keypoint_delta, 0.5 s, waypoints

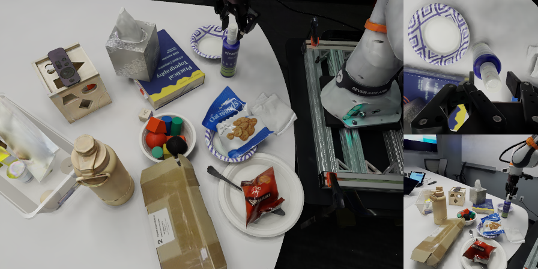R 89 596 630, -1 100 0, 72 0 -70, 52. Camera 776, 0 89 46, 100 -1 0

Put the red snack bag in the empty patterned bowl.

R500460500503500497497500503
